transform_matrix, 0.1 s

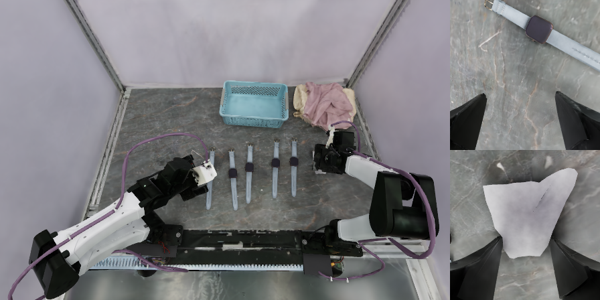R 297 -322 18, 50 -3 -87, -10 -99 -2, 59. L 198 199 93, 63 -32 -71, -76 -46 -46, 86. Camera -128 25 869, 50 6 -87, 6 -100 -3
right matrix: 0.860 -0.105 0.500 0.297 -0.102 -0.994 -0.032 -0.322 0.501 -0.023 -0.865 0.018; gripper: 0.059
left matrix: 0.177 -0.758 0.627 0.198 -0.829 -0.459 -0.321 0.199 0.531 -0.463 -0.710 0.093; gripper: 0.086

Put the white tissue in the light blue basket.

right matrix: 0.818 -0.104 0.566 0.301 -0.085 -0.995 -0.059 -0.323 0.569 0.000 -0.822 0.023; gripper: 0.054
left matrix: 0.177 -0.758 0.628 0.198 -0.828 -0.460 -0.321 0.199 0.532 -0.463 -0.709 0.092
